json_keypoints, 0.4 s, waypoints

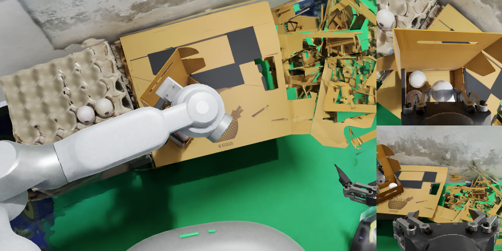R 298 -336 381, 78 21 -60, 25 -97 -1, 97. L 488 -10 266, 33 2 -94, 69 -69 23, 42. Camera 153 32 1382, 25 -3 -97, -12 -99 0
{"right": {"points": [204.8, -360.4, 452.6, 283.2, -279.3, 381.4, 312.6, -392.1, 380.6]}, "left": {"points": [448.2, -11.6, 379.6, 509.0, -30.8, 273.4, 466.5, 11.4, 259.2]}}

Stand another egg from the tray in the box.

{"left": {"points": [465.5, -21.0, 381.2, 525.2, -35.8, 274.6, 486.9, 1.0, 262.0]}}
